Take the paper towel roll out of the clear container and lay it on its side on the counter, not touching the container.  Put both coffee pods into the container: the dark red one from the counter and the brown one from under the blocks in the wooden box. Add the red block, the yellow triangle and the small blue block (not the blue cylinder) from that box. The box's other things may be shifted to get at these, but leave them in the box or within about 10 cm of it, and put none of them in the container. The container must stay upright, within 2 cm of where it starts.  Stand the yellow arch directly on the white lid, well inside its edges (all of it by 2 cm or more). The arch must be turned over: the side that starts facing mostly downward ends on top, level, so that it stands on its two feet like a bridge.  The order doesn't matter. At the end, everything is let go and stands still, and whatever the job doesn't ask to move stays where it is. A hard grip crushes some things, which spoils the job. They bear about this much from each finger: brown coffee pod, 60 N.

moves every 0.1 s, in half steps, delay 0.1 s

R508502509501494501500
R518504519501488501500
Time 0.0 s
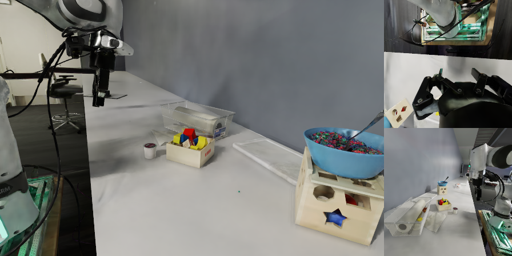C519 R429543417493595468450525583087e352450356

R544508547504474504500
R568510574506460505500
R595512604506444508500
R613516625508434509500
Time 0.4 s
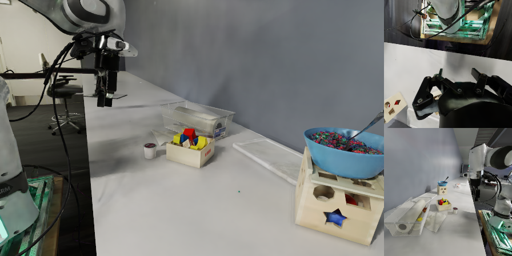C519 R435544424498596471437521575087e359448360

R624518638508428512500
R625522642508426515500
R628522642508424515500
R628522642508424515500
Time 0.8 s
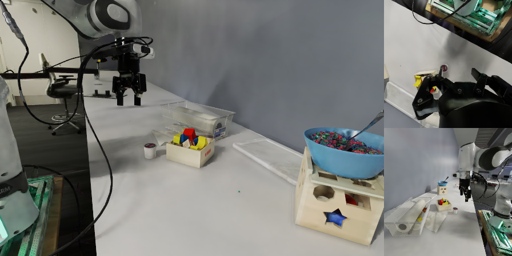C519 R451547442503597476414514548087e376444371

R631520644509424514500
R633520646511422512500
R633518648511422512500
R634520647511422512500
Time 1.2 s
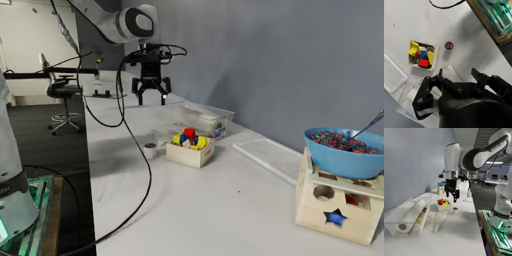C519 R468550461505599484401507512087e395445383

R631518644509422511500
R631520644510422509500
R633520643510424509500
R631520644513426509500
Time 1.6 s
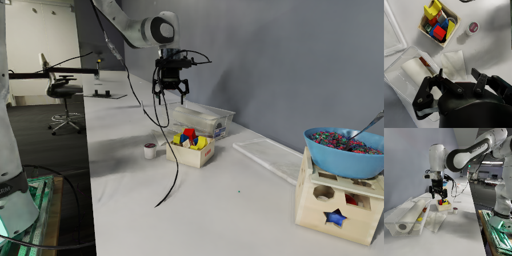C519 R484553480504599491403502474087e412452394

R625518639510430509500
R619516631510436509500
R603512613506446508500
R589508598506454508500
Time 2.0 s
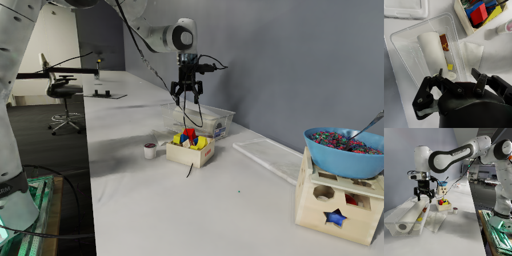C519 R500556497502600498417500444087e426464405

R568502574503466505500
R551498557504474504500
R533494538501484501500
R521490524501490501500
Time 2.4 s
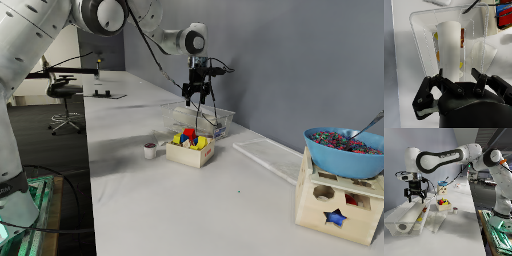C519 R508558506500600500426500433087e434475411

R512488513
R509488508
R507488504
R507490504
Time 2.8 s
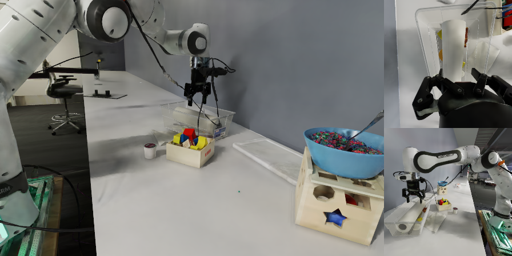C519 R509558507499600500427499432087e435477412

R504492504
R503496503
hold
hold
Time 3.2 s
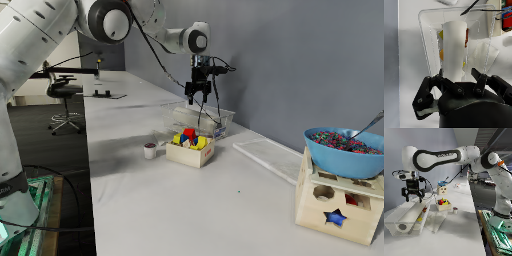C519 R509557507499600500428500431087e436478413

hold
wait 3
R500510500
R500522503499502499500
R500548503
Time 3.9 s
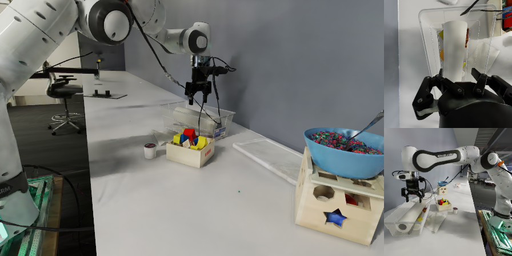C519 R509558507499600500428499431087e436479413

R502570507501504499500
R502584507
R503588505503506497500
R503584500500506497500
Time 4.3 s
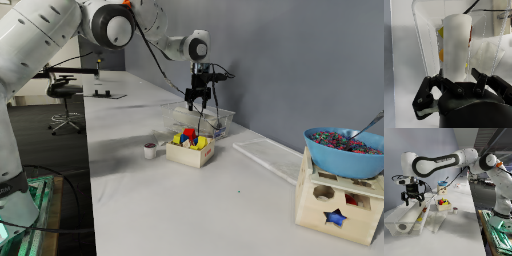C519 R509568509498600499428498431087e438482414

R503578497501506496500
R504560496501506496500
R504546496501506496500
R504526496501506496500
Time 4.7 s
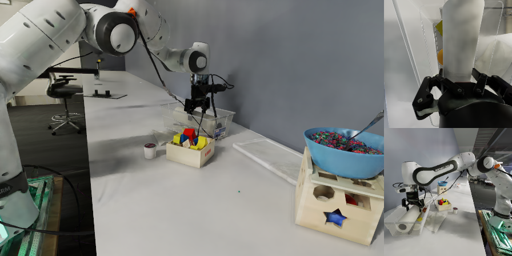C519 R509578509498600499428498431087e439485415

R504512496501506496500
R504504496501506496500
R504502496501506496500
R504502496501506496500
R504502496501504496500
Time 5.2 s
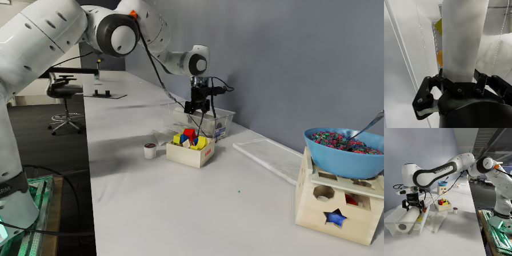C519 R509579509498600499427498431087e439486416

R503502494
R500500494
R497496495
R496494496
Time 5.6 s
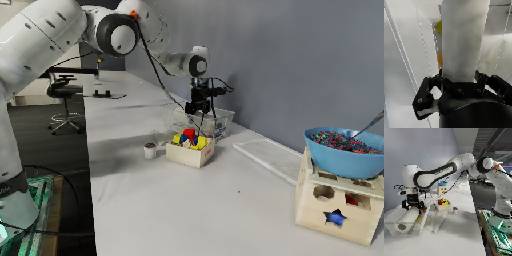C519 R510580509499600500426500432087e439485415

R496492496
R497494497
hold
hold
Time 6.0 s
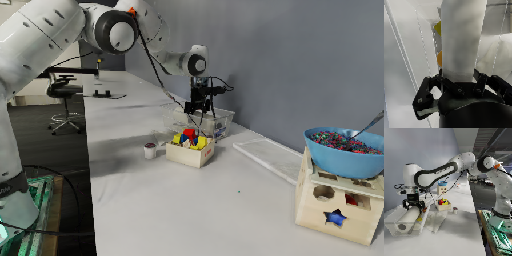C519 R509579508500600499426500432087e439484415

hold
R501504501
hold
hold
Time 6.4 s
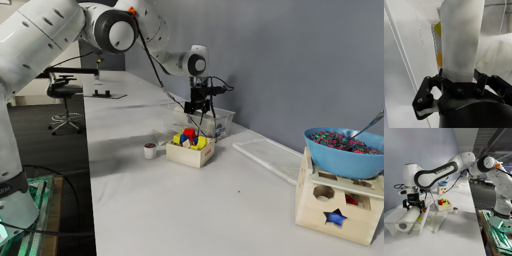C519 R509579508500600499426500432087e439484415

hold
R500502503501500501460
R500502503501500501460
R500502503501500501460
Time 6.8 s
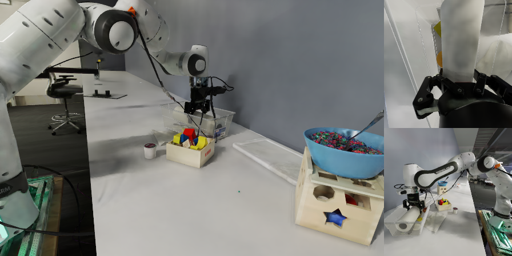C519 R509579508500600499426500432082e439484415

R500504503501500501460
R500504503501500501460
R500504503501500501460
hold
